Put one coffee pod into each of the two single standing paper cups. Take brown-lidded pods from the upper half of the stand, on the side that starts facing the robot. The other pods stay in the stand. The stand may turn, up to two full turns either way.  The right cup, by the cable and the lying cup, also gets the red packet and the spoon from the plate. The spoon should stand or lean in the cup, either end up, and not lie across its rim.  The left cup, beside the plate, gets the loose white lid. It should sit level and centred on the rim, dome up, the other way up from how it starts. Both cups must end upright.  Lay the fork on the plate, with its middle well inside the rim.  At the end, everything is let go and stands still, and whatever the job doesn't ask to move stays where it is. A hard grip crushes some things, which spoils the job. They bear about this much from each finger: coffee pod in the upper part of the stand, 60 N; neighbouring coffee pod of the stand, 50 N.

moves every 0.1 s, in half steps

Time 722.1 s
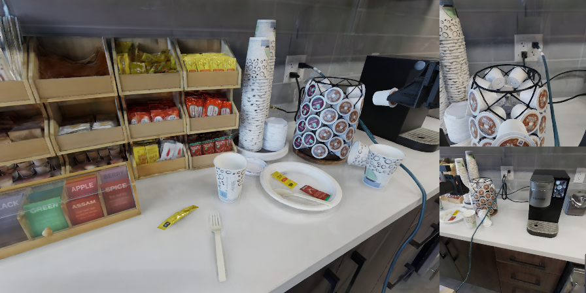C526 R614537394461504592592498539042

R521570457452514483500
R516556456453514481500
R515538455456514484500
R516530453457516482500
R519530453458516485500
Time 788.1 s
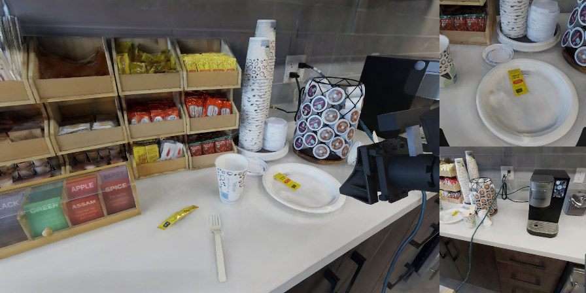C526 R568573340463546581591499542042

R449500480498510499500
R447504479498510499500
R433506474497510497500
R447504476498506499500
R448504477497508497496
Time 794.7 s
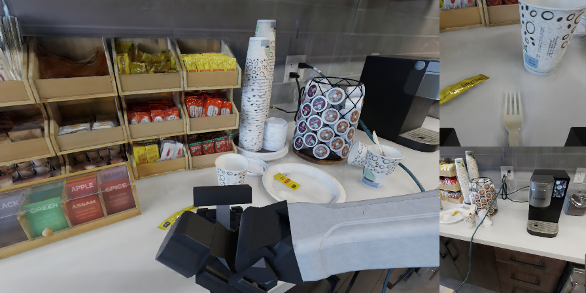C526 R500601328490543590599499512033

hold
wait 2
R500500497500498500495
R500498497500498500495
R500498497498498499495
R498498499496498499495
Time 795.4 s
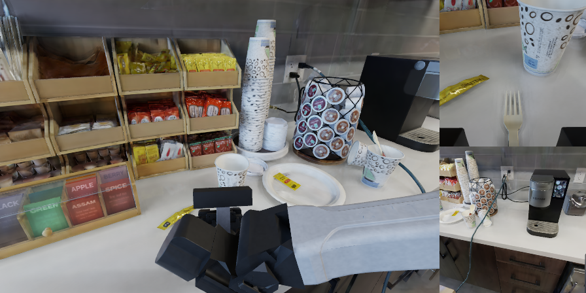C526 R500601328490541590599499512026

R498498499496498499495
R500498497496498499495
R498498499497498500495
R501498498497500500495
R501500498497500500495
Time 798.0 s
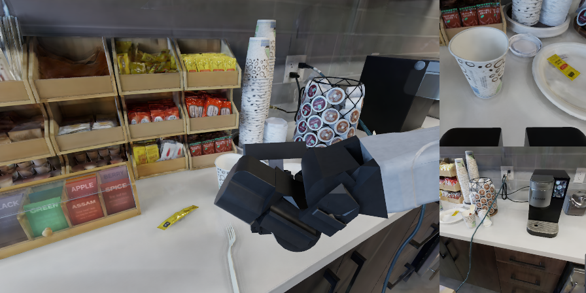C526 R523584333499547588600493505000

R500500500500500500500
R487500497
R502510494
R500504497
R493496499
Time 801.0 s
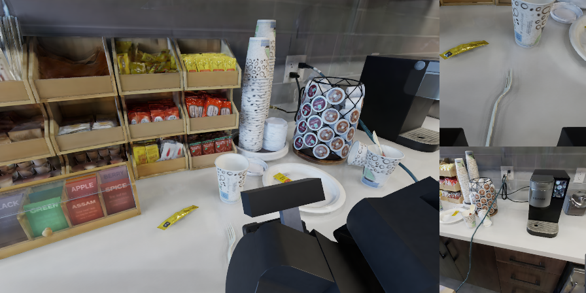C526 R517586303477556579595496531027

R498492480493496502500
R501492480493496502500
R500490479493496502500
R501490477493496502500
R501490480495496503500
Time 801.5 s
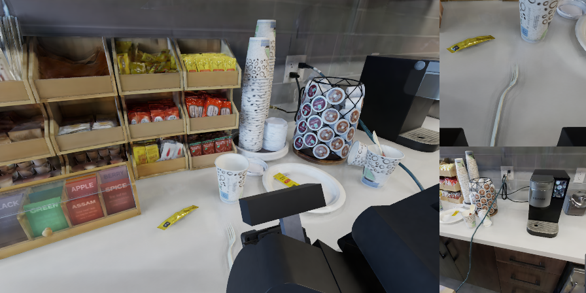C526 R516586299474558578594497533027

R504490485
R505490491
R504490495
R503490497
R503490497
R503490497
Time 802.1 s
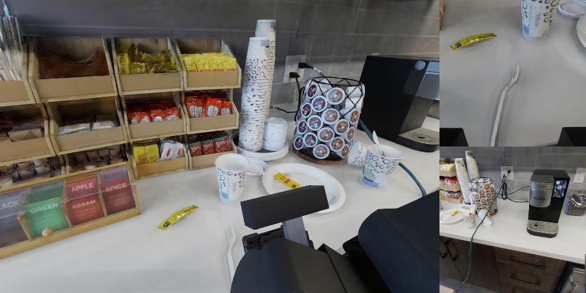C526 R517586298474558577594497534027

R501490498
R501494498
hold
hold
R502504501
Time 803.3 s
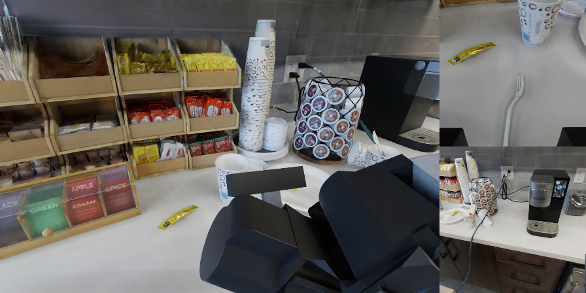C526 R511585306478561576597502526027

R485564552492516485500
R485556537493512489500
R476548532495510493500
R483542523497506495500
R491548516497504495500
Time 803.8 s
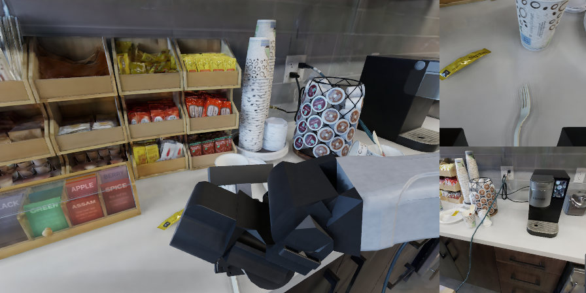C526 R505590313484563576598502518027

R498552514498502493500
R498556514498502493500
R496552515
R494548510
R492542509
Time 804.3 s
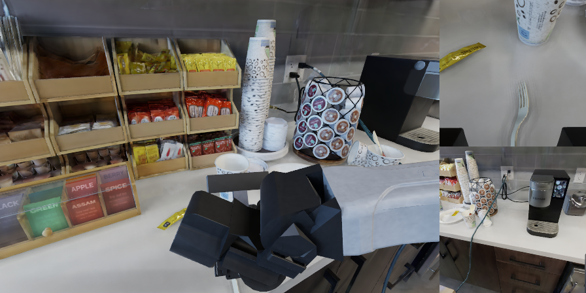C526 R506595315487565575598500517027

R492542509
R497546510
R501548508
R504548508501500493500
R502540507501500493500
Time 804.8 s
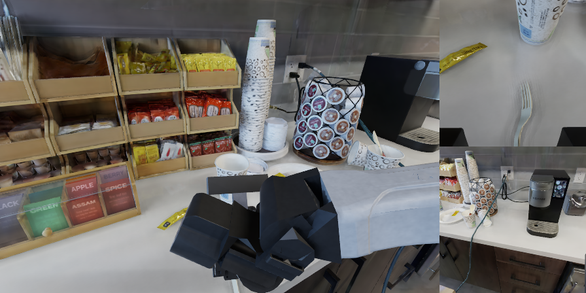C526 R505596315486564575599502517027

R500538506501500493500
R500536506501500493500
R500534506501500493500
R503528505
R503514505
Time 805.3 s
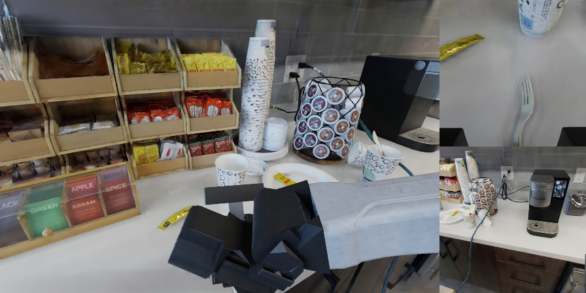C526 R505601315487565575599500517027

R500500506
R500500506
R500500506
hold
hold
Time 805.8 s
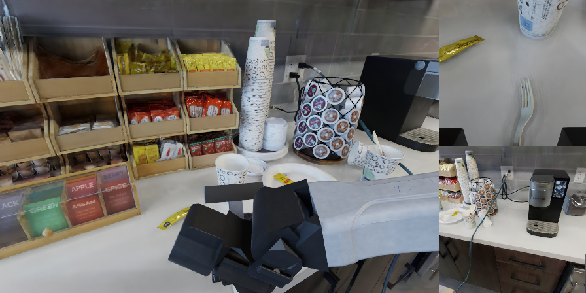C526 R505601316487565575599499517027

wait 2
R500500500500500500495
R500500500500500500495
R500500500500500500493
R498500499500500500493
R500500500500500500495
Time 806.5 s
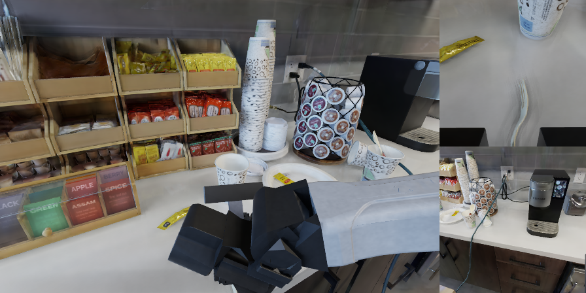C526 R505601316487565575599499517012

R501500498500500500495
R501500498500500500495
R501500498500500500495
R503502497500500500495
R503502497499500502495
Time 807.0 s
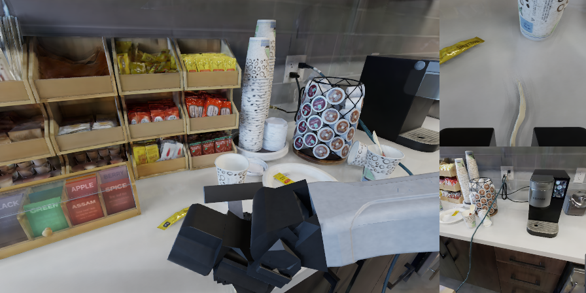C526 R505600316487564576599499517004

R503502497500500500495
R504502495497498500507
R504502493
R504502493
R504504493
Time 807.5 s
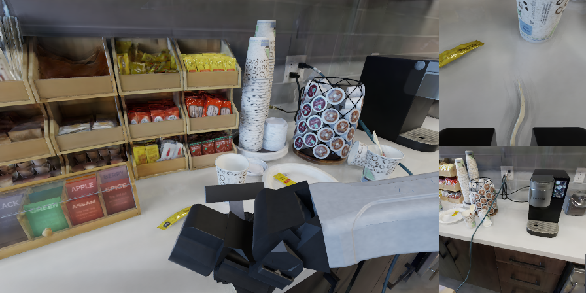C526 R505600317487563577599500516004

R504504493
R502502494
R504502495
R502502494
R504502495
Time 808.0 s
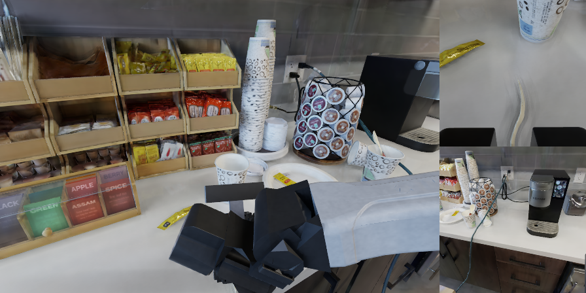C526 R505600317487563576599500517004

R504502495
R504502495
R503502497
hold
hold
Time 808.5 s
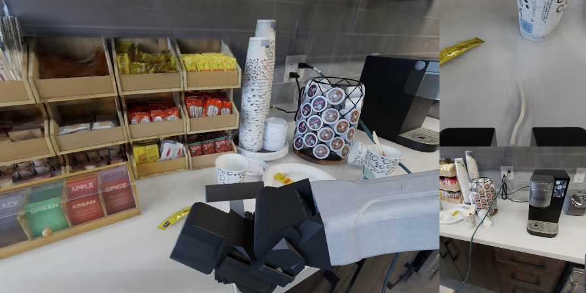C526 R505600316487564576598500517004

hold
R508482499503502497500
R515462497504502493500
R512432502507502498500
R499404507509502508500
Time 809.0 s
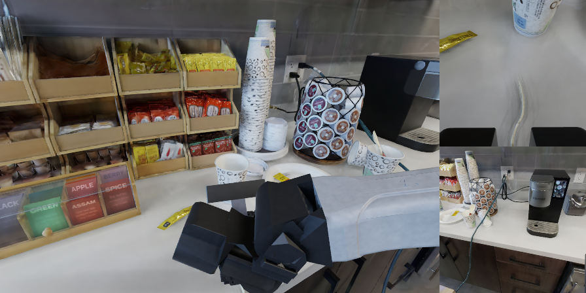C526 R509600315490567574598495518003

R497380529513504524500
R496356549517508538500
R510362566518510547500
R516384584518512550500
R505418578516510543500
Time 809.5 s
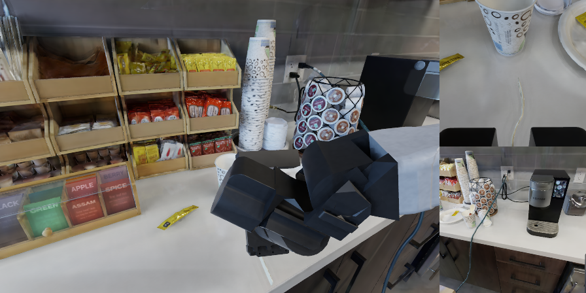C526 R518587319488566574599501515003

R506438576516510540500
R506442570516510540500
R518436568516508537500
R522424573517510538500
R521414581519510542500
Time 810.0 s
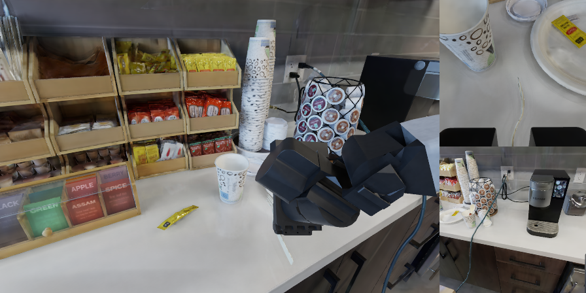C526 R530587328485566573599510511003

R529416587519512542500
R512426570520510535500
R510430569518510534500
R514432570518510534500
R533432572517510533500
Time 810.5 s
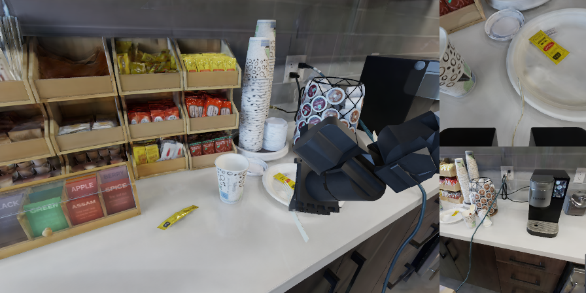C526 R540585337482565574598520506003

R523432566518510528500
R525428573520512530500
R526430572521512528500
R541436572519512527500
R531436566519510524500
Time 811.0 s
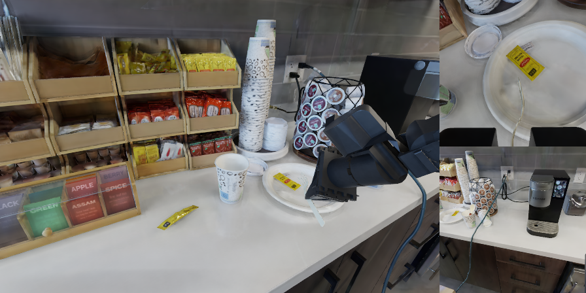C526 R551583346481565574596528500003

R534436571519512524500
R528436566520512522500
R528438563520512522500
R522440558520512520500
R519440555521512518500
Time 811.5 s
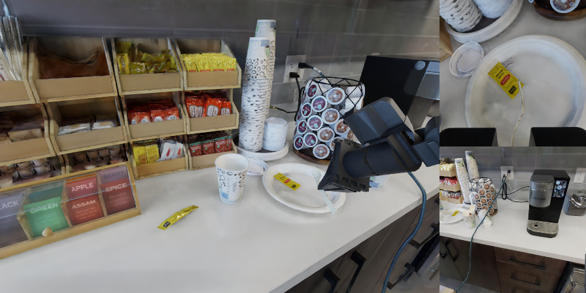C526 R559582352481564574594534496003

R508440549521510515500
R505442544521510515500
R505442544521510515500
R507442545521510512500
R511442546521510512500
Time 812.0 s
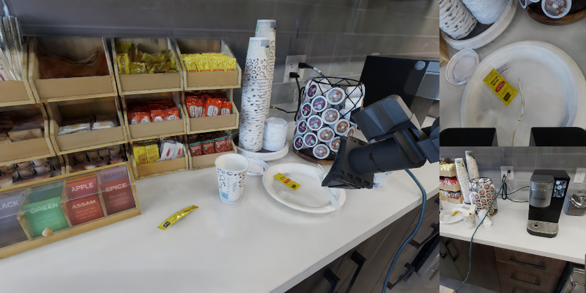C526 R562582355480564574593536494003

R508442546521510512500
R509442545521510512500
R506444542522510511500
R502446538522510511500
R497446534522510511500
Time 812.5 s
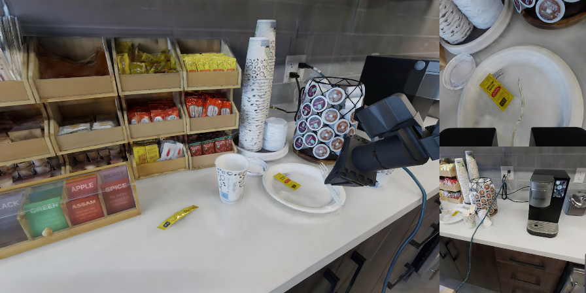C526 R564581356480564574593537493003

R496446536522510511500
R496444536522510511500
R496444536521510510500
R497448534519510508500
R500460528516508506500
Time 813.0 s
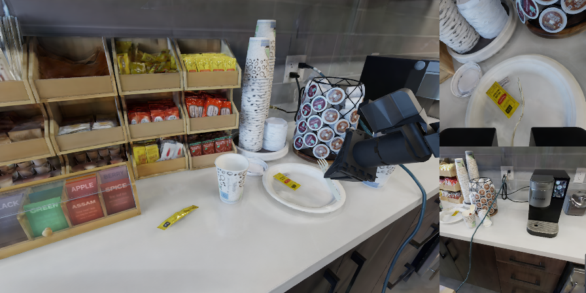C526 R564577359479559578591540493003

R498472521512506505500
R497482513507504501500
R496488507
R497494503
hold
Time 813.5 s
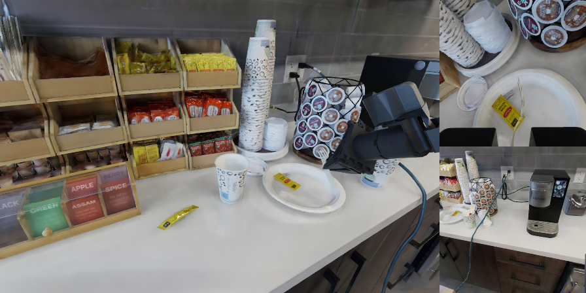C526 R564574362481555582590542493003

R500508494
R500508494
R501508496
R501508496
R501508496
R501508496
R503508497
R503508497
R488510514502498513500
R475510529509498526500
R471526541512496536500
R475548545510498537500
R481562541506498536500
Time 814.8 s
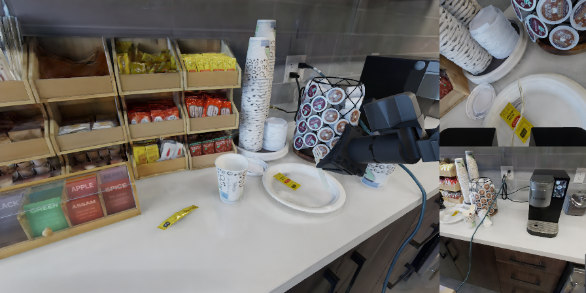C526 R562577367475549584585553495003

R481562539506496536500
R483554533504496532500
R485546527502498525500
R489540519502498520500
R488526511501498514500
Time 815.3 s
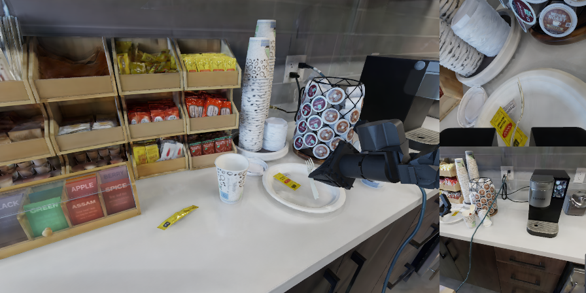C526 R561588373470545584579561495003

R492528506499498510500
R496532502499500507500
R499536502
R500538500497502503500
R503536500
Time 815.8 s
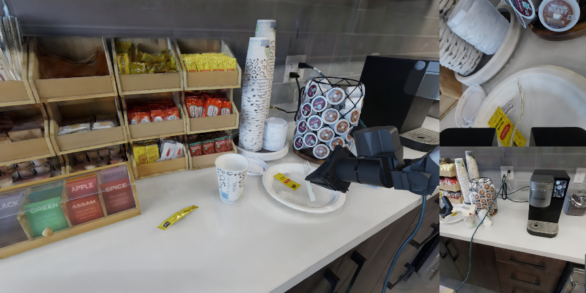C526 R560591374468544584578563496003

R503536500
R502536501
R500536500
R500530500
R501522498
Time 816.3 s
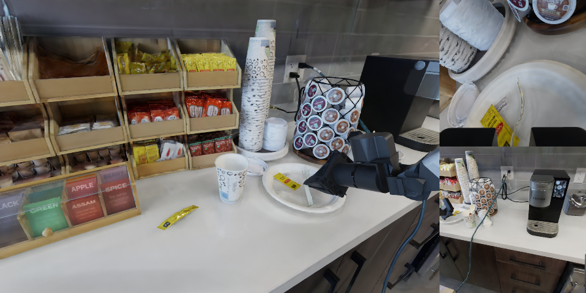C526 R560595374469545584578562496003

R501516498
R501514498
R501516498
R503516497
R503516497
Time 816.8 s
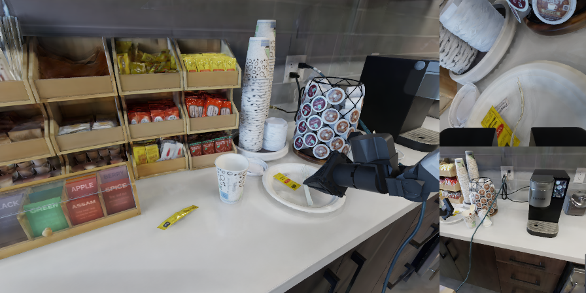C526 R559595375468544584577563496003

R504514495
R501508498
hold
hold
hold
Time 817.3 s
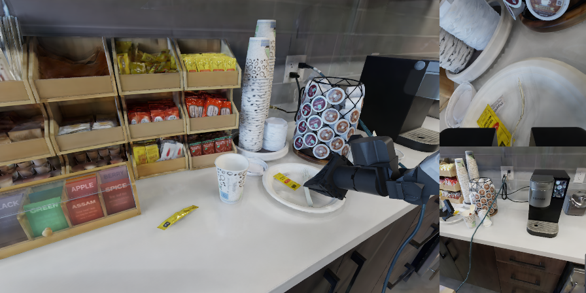C526 R560597374468544584577564495003

R503498497498498499514
R505496497497498497514
R511496493497498495524
R515498492495498490513
R521488484495490475515
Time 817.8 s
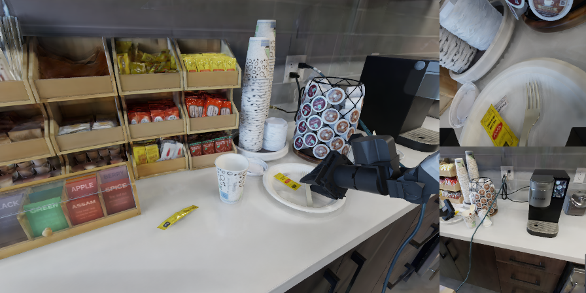C526 R560596375467544583576565496034

R529486478492484459505
R528470474496478449500
R521456478498474446500
R501442493504468451500
R486434504509464455500
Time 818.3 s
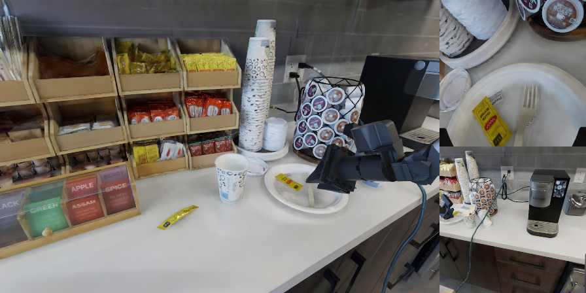C526 R564593372470554579590544505039

R471444515509462458500
R461458515508458460500
R453472518508456460495
R453494518506456458495
R456512515503456456495
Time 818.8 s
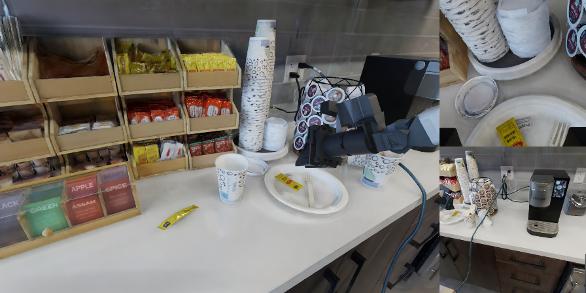C526 R557584379463552577593528526032

R459512515502458457500
R471506507502468467500
R472496505504472474500
R473494504504474477500
R469494508504476480500
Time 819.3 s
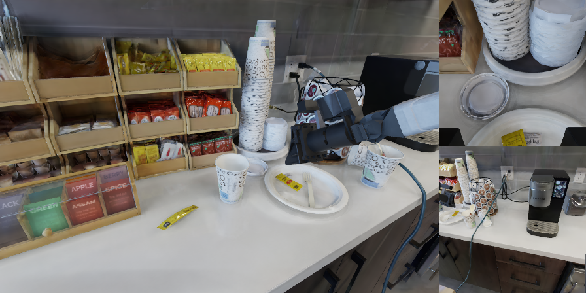C526 R551585384459557571589511543029

R474494506503478481500
R477496502503482484500
R482496500503484484500
R482496500502484486500
R479496500502484486500
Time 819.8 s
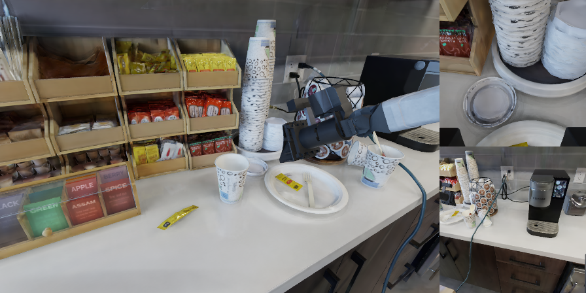C526 R548584387456558569586505551029

R479494500503486487500
R483494499502488488500
R487496494501490490500
R491496492499492492500
R494498492501494493500
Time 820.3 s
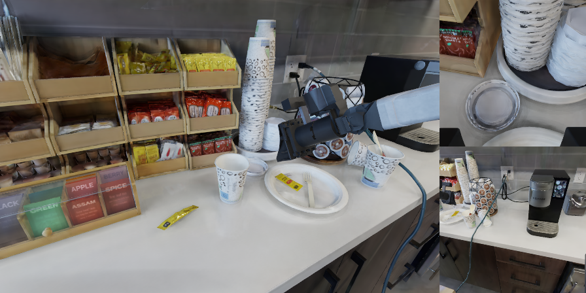C526 R547584388456559568584502554029

R494496492500494494500
R492496494500494494500
R494496495501496496500
R494496498
hold
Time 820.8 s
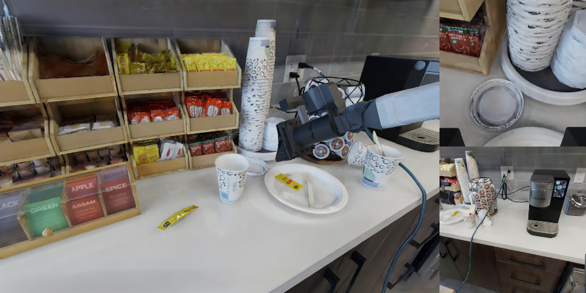C526 R546583387455559567583500556029

hold
hold
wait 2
R496504520502504501500
R489512538503506503500
R482522558505510504500
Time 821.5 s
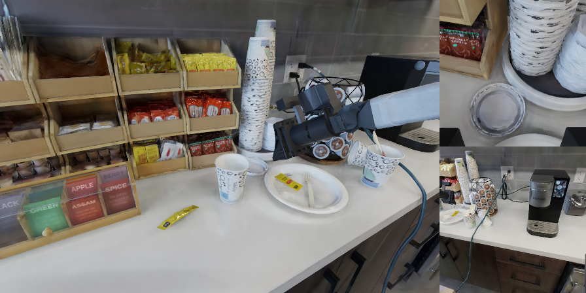C526 R543584390455558567583500556029

R482530568505512504500
R479532574505514504500
R484528575505514504500
R495516556505514504500
R502518538503512503500
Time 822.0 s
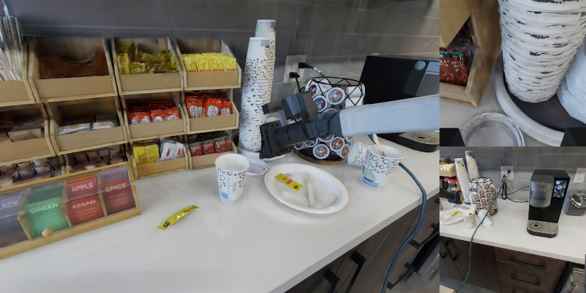C526 R537590402456554571585499553029

R502522525502508504500
R500528521502506504500
R501532517500506503500
R503522515500506503500
R503512515503506505500
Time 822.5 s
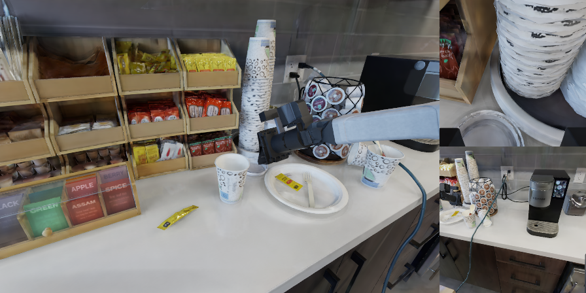C526 R537597404457556571585498552029

R503504515503506505500
R503504515505506507500
R505512512503506505500
R507518511502506504500
R508526509500506503500
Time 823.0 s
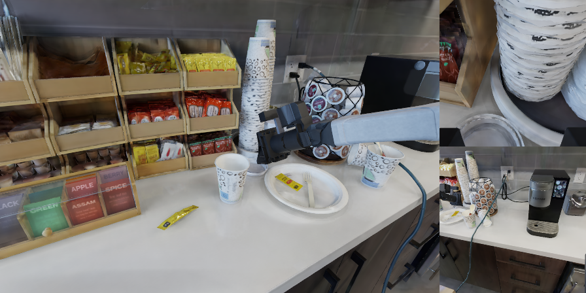C526 R536597405457554572585499552029

R509528508500506503500
R510524506500506503500
R510518506500506503500
R510514506500506503500
R510512506500506503500
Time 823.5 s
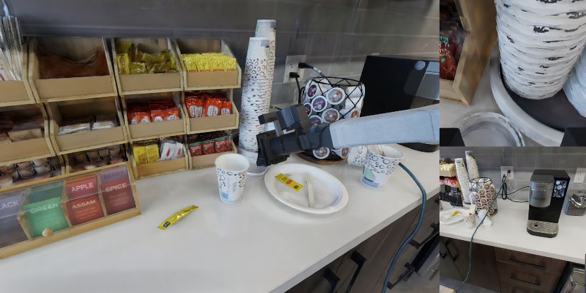C526 R536598405457554572585499552029

R510512506500506503500
R510512506
R509506505
R503500505
hold
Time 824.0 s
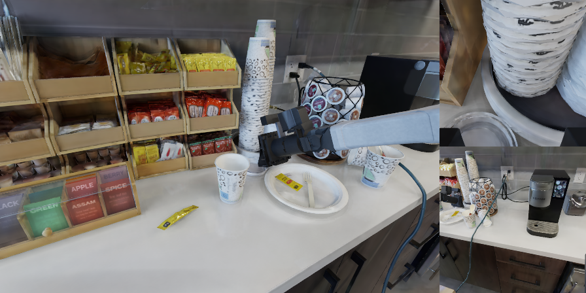C526 R537600406458553573587500550029

hold
R497500497
R497502497
hold
R498502499498500499495
R498502499498500499495
R500500500498500499493
R500496500500500500493
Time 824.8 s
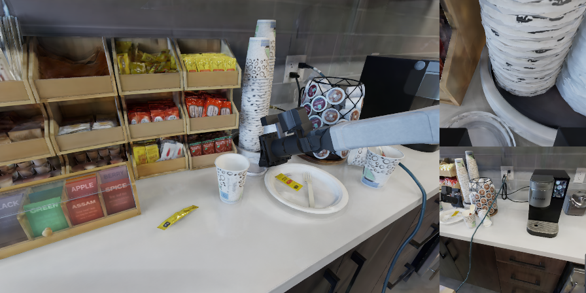C526 R538600406458554573587500550019

R500496500500500500493
R498498499500500500494
R500496500500500500495
R500498500500500500495
R501498498498500499495
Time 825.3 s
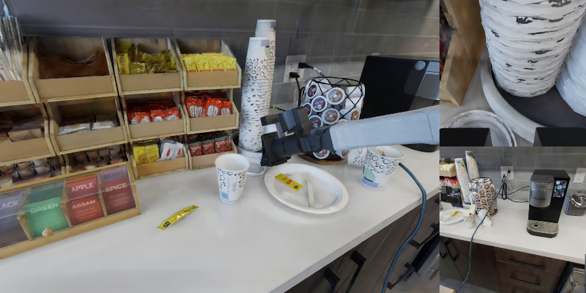C526 R537600406458553573587500550006

R500498500500500500495
R501500498498500499495
R501502498498500499495
R501502498498498499495
R501502498498500499507
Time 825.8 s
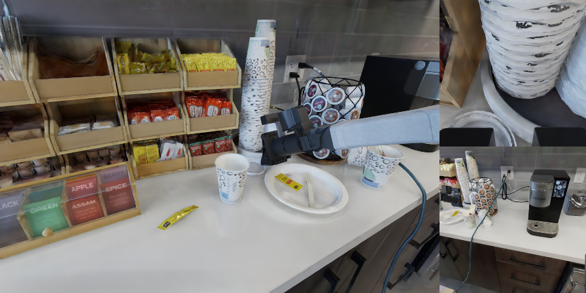C526 R537599406458553574587500549005

R501504498
R500504497
R501504498
R501504498
R501504498
R501504498
R501504498
R501504498
R501504498
R501504498
R501504498
R501504498
R491506492
R482508485497500497500
R480496483
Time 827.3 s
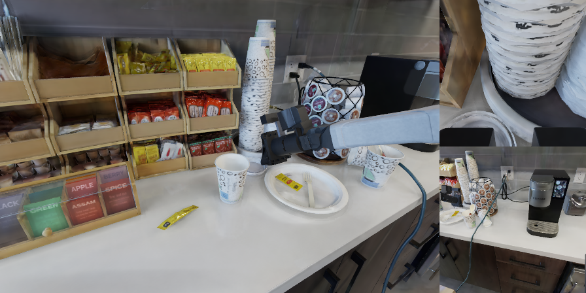C526 R537599406459554573587500549005

R477486481496500499500
R481466479494500500500
R487448484495502503500
R492428494498504506500
R494412500501504508500
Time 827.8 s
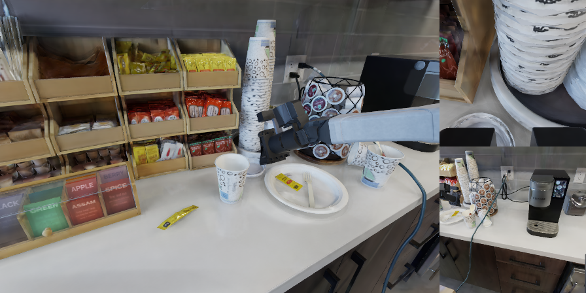C526 R536597402460559570587501549004

R489384507508502512500
R487362512516500516507
R493354502528490513500
R501342493538482511500
R500354494538482511500
